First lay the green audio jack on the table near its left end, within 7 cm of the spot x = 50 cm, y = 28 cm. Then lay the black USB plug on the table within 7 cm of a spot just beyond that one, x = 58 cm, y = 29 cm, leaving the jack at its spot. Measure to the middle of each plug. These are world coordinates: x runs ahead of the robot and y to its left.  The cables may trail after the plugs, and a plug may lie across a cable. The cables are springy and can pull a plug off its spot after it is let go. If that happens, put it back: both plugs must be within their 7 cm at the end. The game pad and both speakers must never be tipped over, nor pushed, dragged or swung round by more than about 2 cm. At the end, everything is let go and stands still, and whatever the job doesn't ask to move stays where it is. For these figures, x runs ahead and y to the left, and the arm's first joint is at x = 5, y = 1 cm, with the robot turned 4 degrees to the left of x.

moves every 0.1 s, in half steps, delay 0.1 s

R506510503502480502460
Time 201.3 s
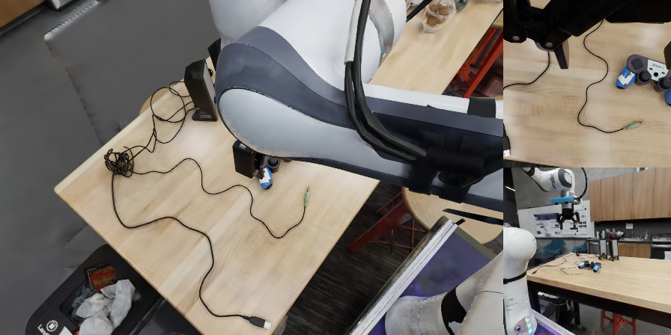C563 R509621316513599492448499414085e597543251

R511520504502460502460
R528550512503432505460
R545574519505414507460
R570608526504394511470
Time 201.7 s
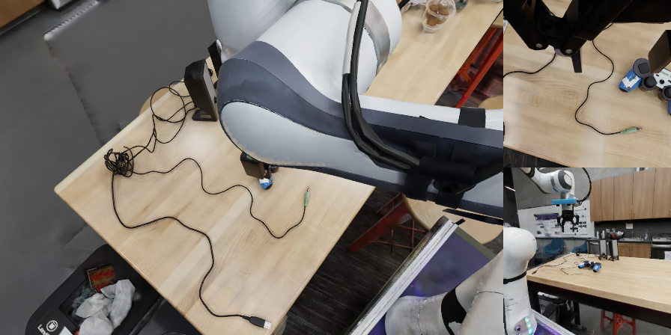C563 R510625317513599494467498406057e597543251

R588630528504382513480
R595636525503372515490
R594634520501366515500
R583616512499364516500
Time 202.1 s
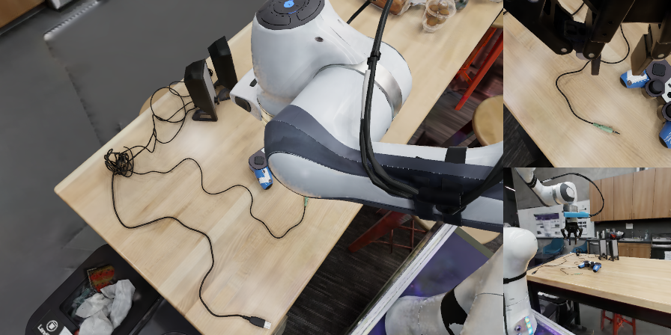C563 R520645323511599500523497403032e603544251

R569600510497364516500
R554578506497374514500
R542562504495380513500
R526540501496398511500
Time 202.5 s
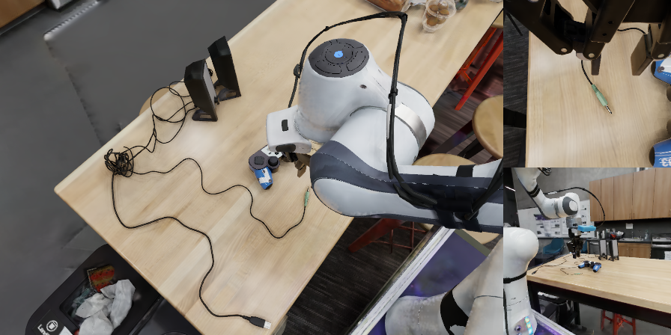C563 R531661325505600501578497437032e609545253

R516524501496412509500
R506508501500440508500
R502500500503464507500
R500496500503482507500
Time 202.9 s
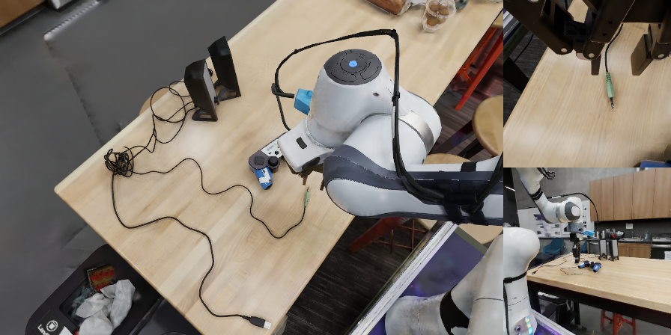C563 R534666326503600499596497472032e611545256

R500494498503490507500
R500494500503494507500
R500494500503494507500
R500494498501496504500
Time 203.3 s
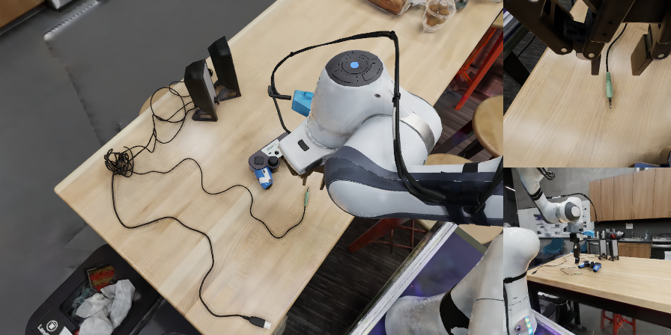C563 R534666326502600499597498477032e612545256

R500496498
hold
hold
hold
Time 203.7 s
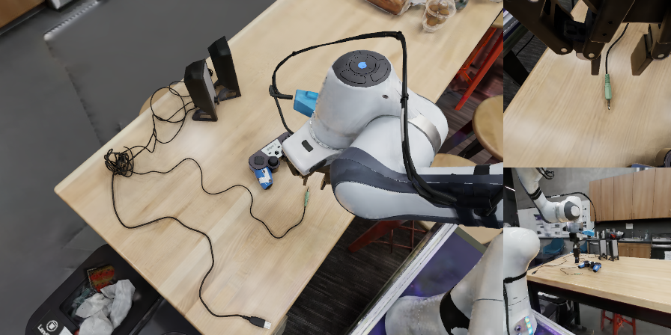C563 R534665325500600500598500478032e614546256

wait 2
R500510502
R500520502
R498544502500498500500
R498568502
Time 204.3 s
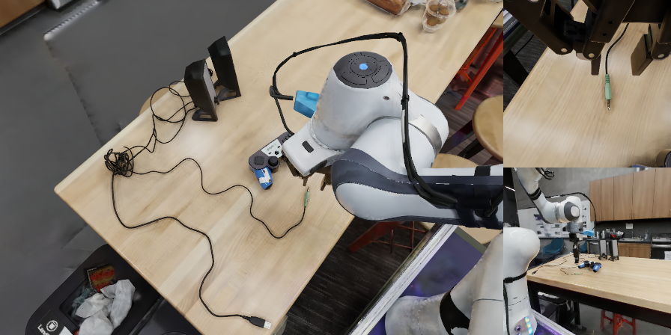C563 R534666325499600500598501478032e614546256

R498584502
R499590504499496496500
R499580506499498494500
R498568508
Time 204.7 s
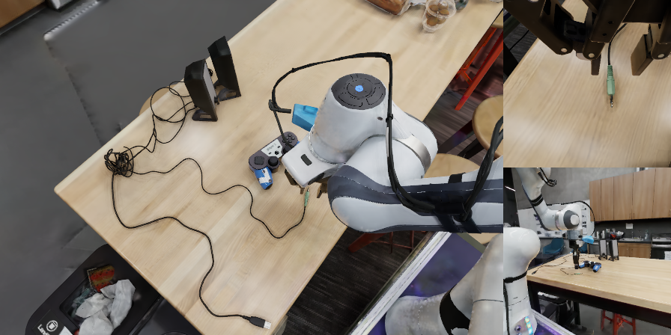C563 R533676324498600500598502480032e609545260

R498552508
R498538508
R499524506
R499516506
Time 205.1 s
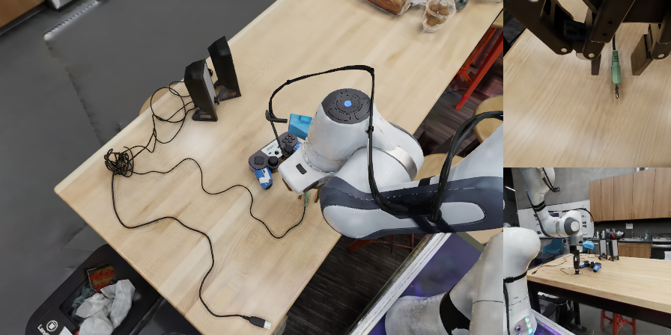C563 R533683325500600501598501481032e602544263

R499510506
R497508504
R497508504
R497508504
R497508504498502500468
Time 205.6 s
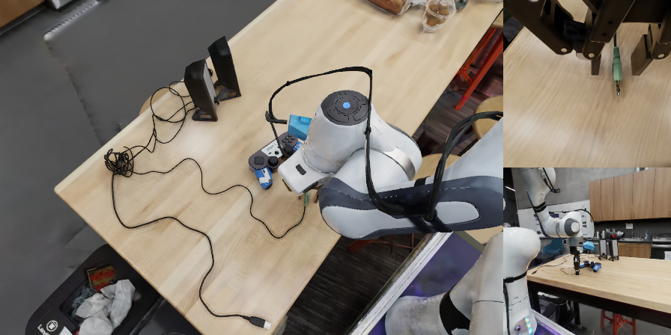C563 R533684325500600501598500481032e601544264

R497506504498500500468
R497504504500500500471
R497500506500500500481
R497500504500500500491
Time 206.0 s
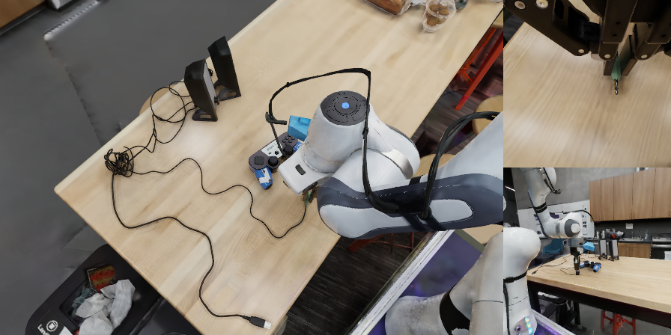C563 R533685325500600500598500480008e600544265

R500500502500500500493
R500500502500500500493
R500500500500500500493
hold
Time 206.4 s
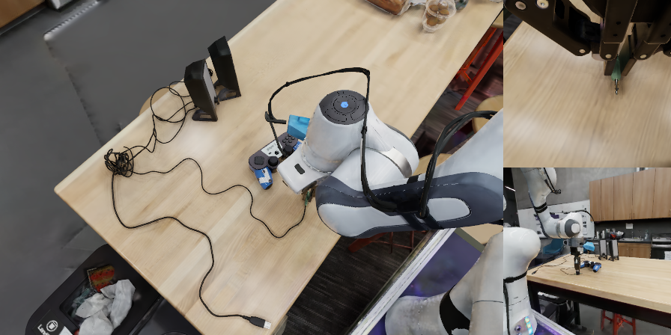C563 R533685325500600500598500480008e599544265

R500488500
R500478500
R494452491500516500493
R485426481500534500493
R463424452498558500493
R441428427500576500493
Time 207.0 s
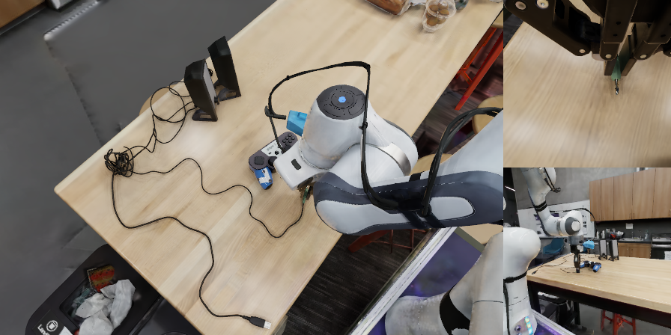C563 R531681325499600500596501472008e600544263

R423446405500594498493
R413462393500606498493
R405476404499616496493
R398482417499624496493
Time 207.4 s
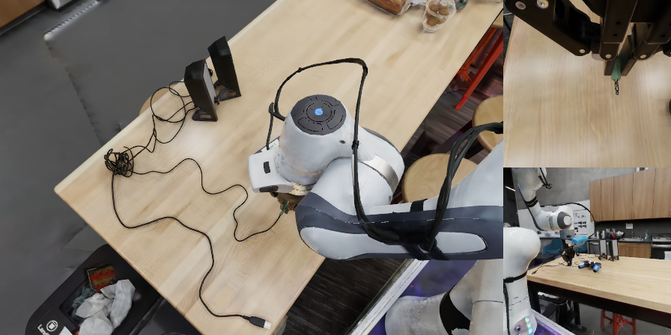C563 R517674313498600500575502434008e601544259

R388490445497632495493
R380498468497636493493
R377504494497638493493
R377510515497638493493
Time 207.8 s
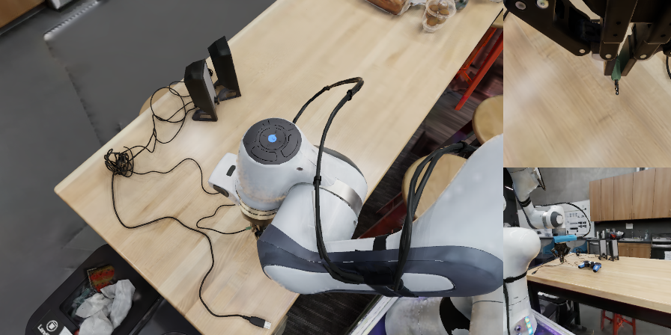C563 R500672303497600501521501402008e592543259

R387512527497634493493
R394514532497630493493
R409518529497622493493
R422522525497616493493
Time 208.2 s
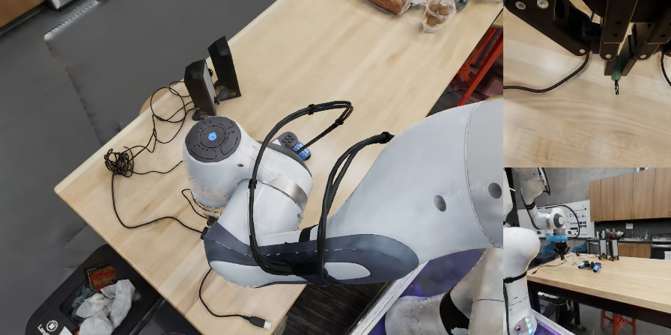C563 R483673305497600501457499410008e577545264

R444528517497602493493
R460532515499592494493
R477530512499568494493
R488526510501550494493
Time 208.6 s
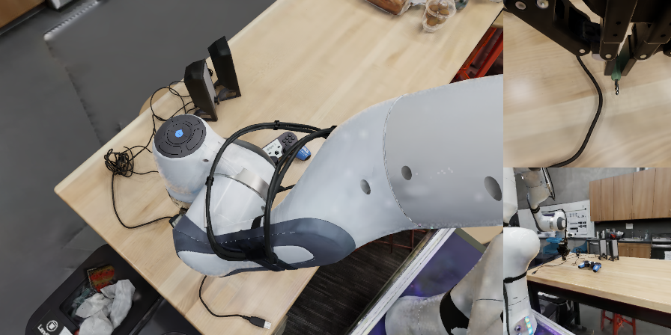C563 R474678307499600499419498441008e567548269

R493520507503530496493
R497516506505518497493
R499512506505510497493
R501508506505506497493
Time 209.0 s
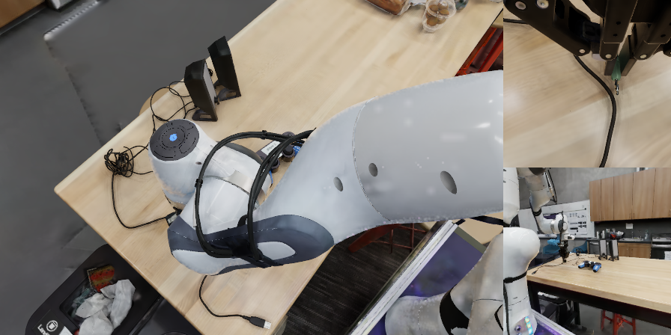C563 R473682308499600498411499454008e563550271

R501502504505504497493
R501498504504504499493
R503496505504504499493
R503494505504504499493
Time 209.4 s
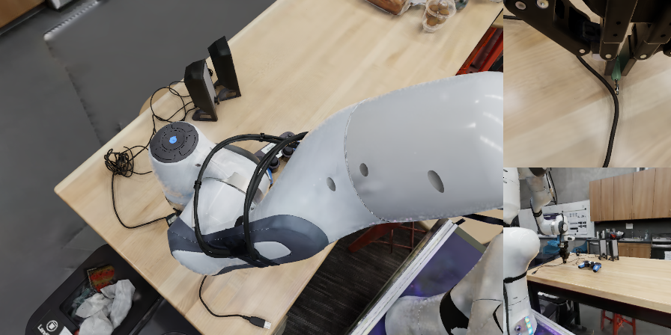C563 R473684308500600498411499454008e562550271

R503494505505504497493
R505494505505504497493
R504494503505504497493
R504494501
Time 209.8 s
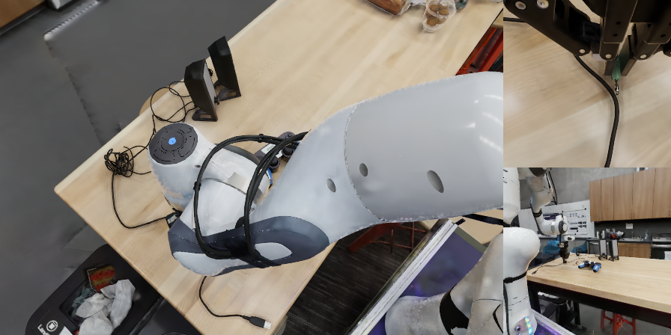C563 R473684308500600499410499455008e562550271

R504494501
R504494501
R506496501
R506496499
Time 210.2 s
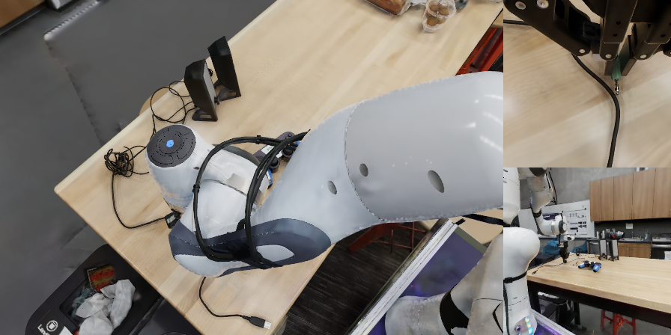C563 R472684308500600500410500456008e562550271

R505496497
R505496497
R505496497
R502496498
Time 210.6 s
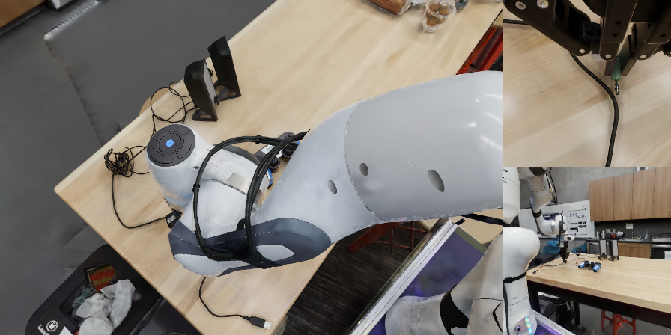C563 R473684308501600500410501456008e562550271

R502496498
hold
hold
hold
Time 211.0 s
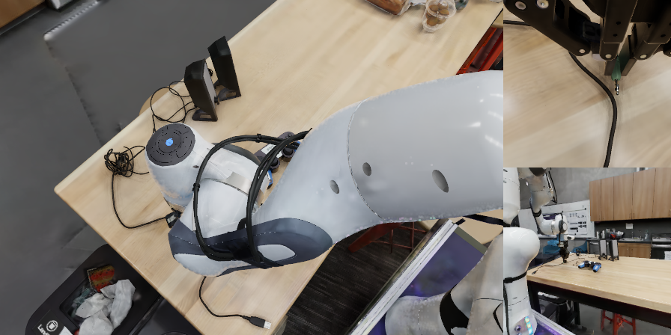C563 R473683308501600500410501456008e562550271

hold
hold
R500502500500500500517
R500500500500500500517
R500500500500500500516
